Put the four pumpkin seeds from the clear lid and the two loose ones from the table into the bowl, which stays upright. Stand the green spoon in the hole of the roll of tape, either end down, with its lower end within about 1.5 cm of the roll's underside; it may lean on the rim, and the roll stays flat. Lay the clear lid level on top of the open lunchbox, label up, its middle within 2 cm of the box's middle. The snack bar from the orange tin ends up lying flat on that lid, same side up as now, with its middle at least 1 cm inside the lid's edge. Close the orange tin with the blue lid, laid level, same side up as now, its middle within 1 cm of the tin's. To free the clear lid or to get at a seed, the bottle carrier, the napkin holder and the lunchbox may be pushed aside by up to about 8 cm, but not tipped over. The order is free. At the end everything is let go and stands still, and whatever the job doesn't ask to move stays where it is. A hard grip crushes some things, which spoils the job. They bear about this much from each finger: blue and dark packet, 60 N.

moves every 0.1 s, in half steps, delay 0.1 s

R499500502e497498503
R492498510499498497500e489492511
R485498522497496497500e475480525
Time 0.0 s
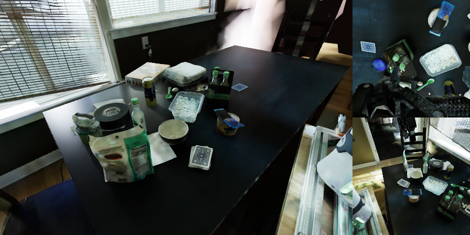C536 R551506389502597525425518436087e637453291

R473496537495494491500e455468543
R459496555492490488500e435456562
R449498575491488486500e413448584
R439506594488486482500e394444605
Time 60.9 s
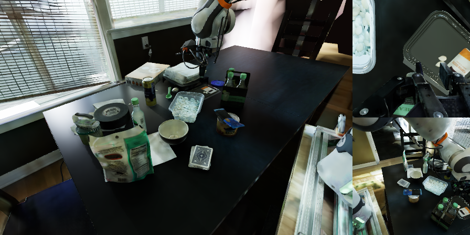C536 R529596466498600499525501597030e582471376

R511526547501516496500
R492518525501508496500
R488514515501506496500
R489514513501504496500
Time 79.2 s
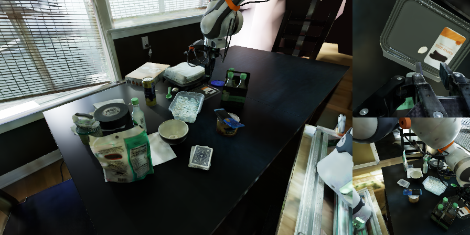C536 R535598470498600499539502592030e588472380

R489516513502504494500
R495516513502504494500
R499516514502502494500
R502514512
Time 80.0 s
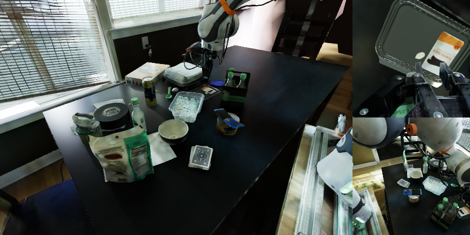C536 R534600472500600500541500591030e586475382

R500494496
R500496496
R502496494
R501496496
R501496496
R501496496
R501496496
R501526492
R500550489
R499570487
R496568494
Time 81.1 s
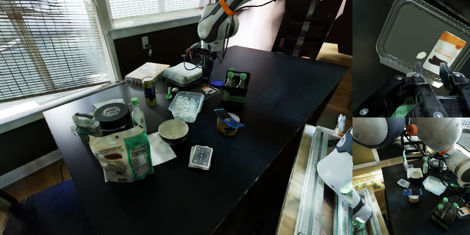C536 R534603470501600499541500591030e586476383

R494566500
R493558506
R494550509e479528511
R494544510e477526508
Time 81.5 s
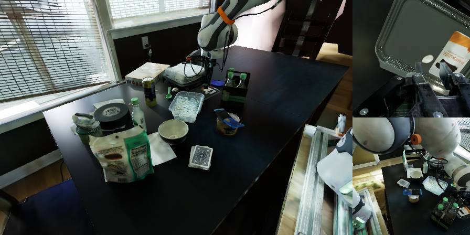C536 R535611469502600499541500591030e584479384

R491536512
R486530509
R486528509502500507500
R487526510502502507500
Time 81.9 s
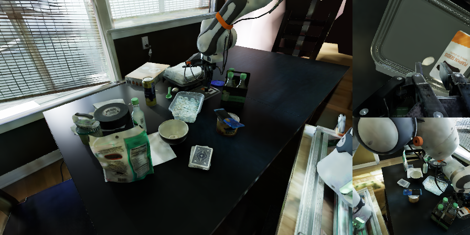C536 R535614469503600500541499591030e583481385

R489526511502502507500
R489526511502500507500
R487526510502500507500e483520504
R487526510502500507500e481518503
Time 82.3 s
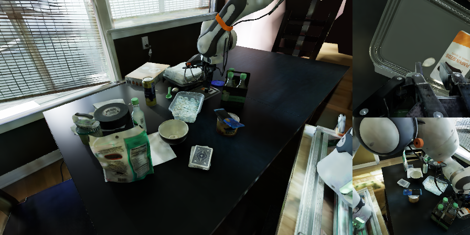C536 R535615469503600499542499591030e582481385

R488526508
R486522508
R487520510500498504500
R489516511500498504500
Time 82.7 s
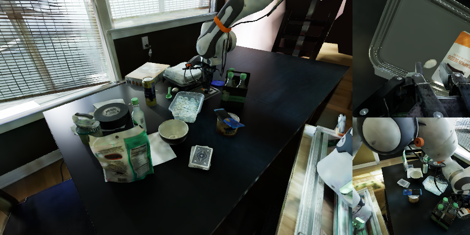C536 R535616468503600499542499591030e581482385

R489516511502498507500
R489516511500498506500
R487516510500498506500
R490514509
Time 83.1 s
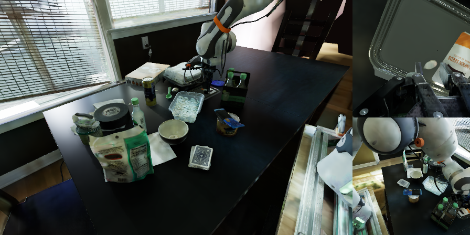C536 R535617469502600499542500591030e580483385

R493510508
R496506505
hold
hold
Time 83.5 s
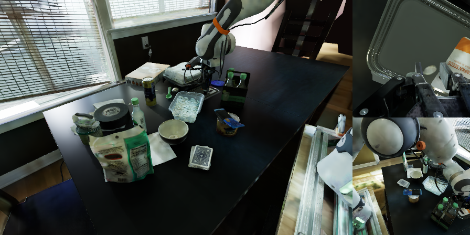C536 R534618470500600499541500591030e580484386

hold
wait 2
R501502498
R501502498500500500469
R501502498500500500469
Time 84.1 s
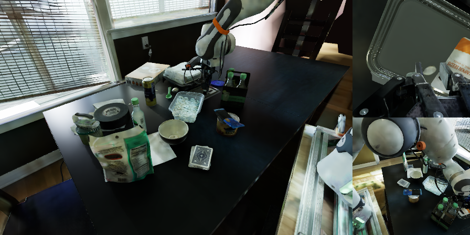C536 R534618470500600500541500591028e580484386

R501502498500500500472
R500502496500500500482
R500502496500500500483
R500502496500500500483
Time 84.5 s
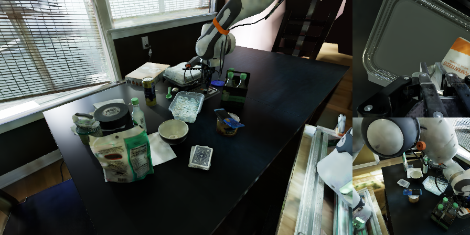C536 R534618470500600500541500591016e580484385

R500502496500500500483
R500502496
R501502496
R501502496
R501502496
R501502496
R501502496
R501502496
R501502496
R501502496
R501502496
R501502496
R501502496
R501502496
R501502496
R501502496
R501502496
R501502496
R501484496500496500490
R501466496500492500490
R499432491500484500490
R497396486500478500490
R489364463498470499490
R484346438499466497490
